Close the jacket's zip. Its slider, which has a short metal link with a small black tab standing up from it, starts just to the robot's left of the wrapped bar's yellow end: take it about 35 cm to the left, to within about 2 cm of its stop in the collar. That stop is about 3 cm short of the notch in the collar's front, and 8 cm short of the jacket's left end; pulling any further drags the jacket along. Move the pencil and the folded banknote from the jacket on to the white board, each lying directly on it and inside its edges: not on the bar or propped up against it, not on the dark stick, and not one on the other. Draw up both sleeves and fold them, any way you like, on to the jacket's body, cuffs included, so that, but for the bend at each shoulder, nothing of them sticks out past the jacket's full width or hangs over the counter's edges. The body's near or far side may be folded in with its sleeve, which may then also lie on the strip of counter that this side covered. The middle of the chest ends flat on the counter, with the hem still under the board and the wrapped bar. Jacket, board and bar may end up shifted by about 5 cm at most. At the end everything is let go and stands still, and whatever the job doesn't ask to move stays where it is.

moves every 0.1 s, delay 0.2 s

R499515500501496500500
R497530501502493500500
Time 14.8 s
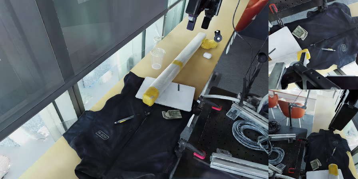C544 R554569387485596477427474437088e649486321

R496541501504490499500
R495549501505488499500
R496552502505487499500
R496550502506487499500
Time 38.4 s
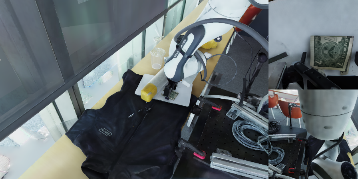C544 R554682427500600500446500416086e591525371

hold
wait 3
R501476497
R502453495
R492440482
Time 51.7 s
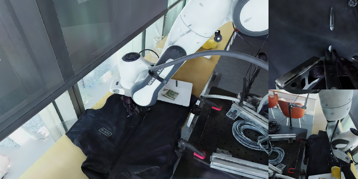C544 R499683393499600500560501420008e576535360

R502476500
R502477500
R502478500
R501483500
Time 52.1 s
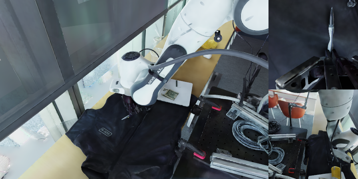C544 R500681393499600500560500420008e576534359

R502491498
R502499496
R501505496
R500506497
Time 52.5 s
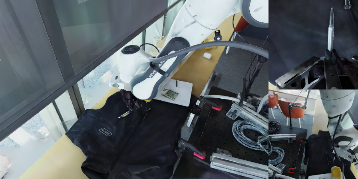C544 R500675394500600500560500420008e578530358

R498505499
R496504501
R496503502
R496503502
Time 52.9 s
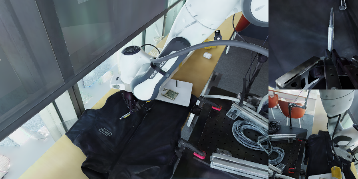C544 R501676392501600500560499420008e578530358

R496503502
R496503502
R496502502
R496502502
R497501501
R498500501
hold
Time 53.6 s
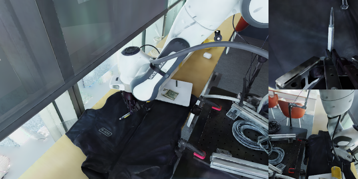C544 R500677393500600500560499420008e578531359

hold
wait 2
R512485495499497498493
R523470490497494496493
R537464492495489493493
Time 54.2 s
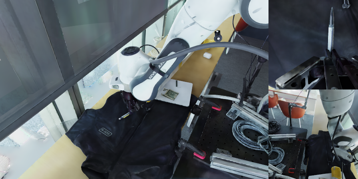C544 R500677393500600500560500420008e578530359

R550461495494486490493
R550465498494487490493
R554473502494487489493
R556479504493485489493
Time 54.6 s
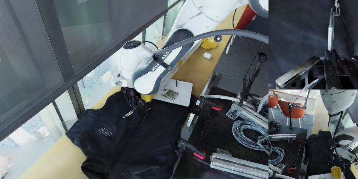C544 R506671392505600496567494426008e582526360

R554484504494485489493
R554485507494484489493
R555484509494483488493
R552484509494484489493
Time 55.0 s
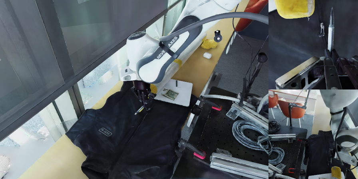C544 R518666395514599490575483436008e587521362

R552485513494485489493
R552487515494485489493
R549488515495486490493
R548491519497489491493
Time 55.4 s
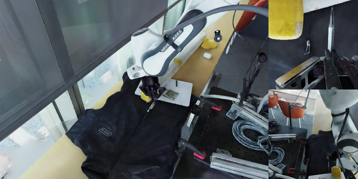C544 R531665400524596486582472450008e590519365

R547493523498491493493
R547494525499493494493
R548497528499493494493
R548499529499494494493
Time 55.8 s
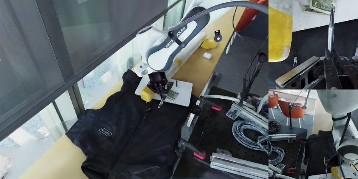C544 R542665406531594485584465459008e593519368

R545500529499494494493
R544502529499494494493
R544504530498494493493
R542505530498494493493
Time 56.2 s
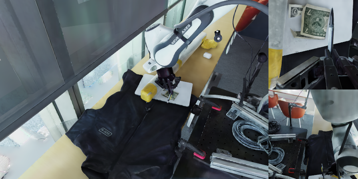C544 R553666416534593485585463463008e596520372

R540509529499495494493
R536512526499495495493
R529511520499496495493
R523512515500497496493
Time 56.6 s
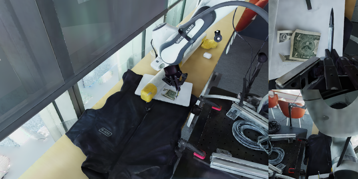C544 R564668424537591484585459467008e599522375

R518513512501497497493
R516512510501497497493
R512509509502497498493
R511507509502498498493
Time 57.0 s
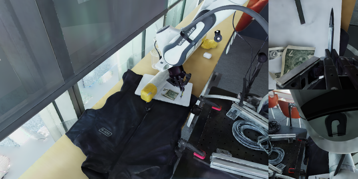C544 R570673427540590483585457469008e599524378

R510506509502498499493
R511506509502498499493
R511507509502498498493
R512507508502498498493
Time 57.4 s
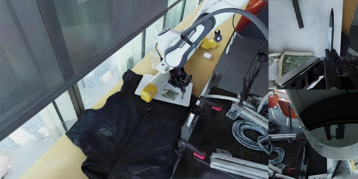C544 R572675428540590483585457469008e599526379

R511507508502498498493
R509505508502498499493
R508503508502498499518
R507500507502498499518
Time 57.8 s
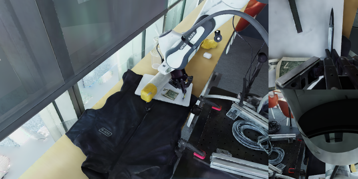C544 R574677428540590484585457469008e599527380

R506499507501498498517
R506499506501497498508
R505499505
R503499503
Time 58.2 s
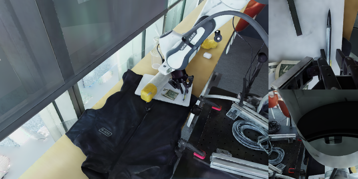C544 R575678429540590484585457469025e599528380

hold
hold
hold
hold
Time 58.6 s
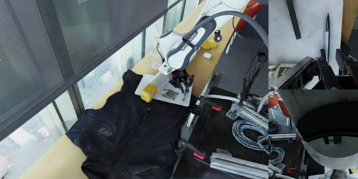C544 R576678431541590486585456471025e599528381

hold
hold
hold
hold
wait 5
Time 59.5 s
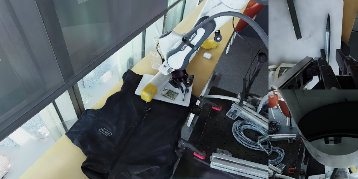C544 R576678431541590486585456471025e599528380

R487480498
R475460498
R466456491504508502500
R463458482507516503500
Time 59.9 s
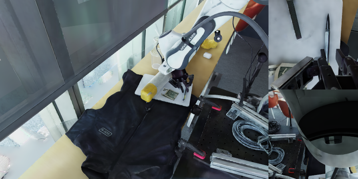C544 R575677431542589486585455471025e599527380

R466469472509523504500
R470478465509527504500
R472484462510528504500
R472486462511529505500
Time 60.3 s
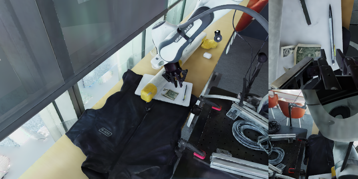C544 R563667428539591487581459458025e597522375

R471487463512529506500
R471487464512529507500
R471488466512529507500
R471489468512529506500
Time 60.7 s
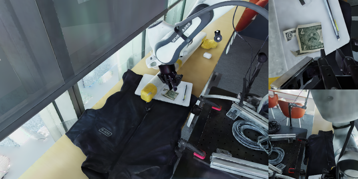C544 R554664419533593487568467434025e596518370

R474491473512529506500
R477493478513529506500
R480495482513529506500
R482496484513529506500
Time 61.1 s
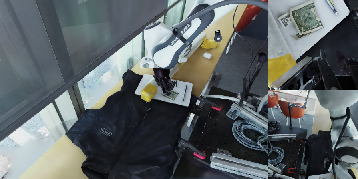C544 R545662411527596489552476418025e594516365

R483497486512530506500
R483497486512530506500
R482498487512530506500
R482499488512529507500
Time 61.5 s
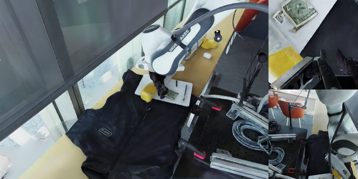C544 R537663406520598495526490404025e591515359

R481500488512529507504
R481501488512529507500
R481503489512529506505
R481505489512529506500
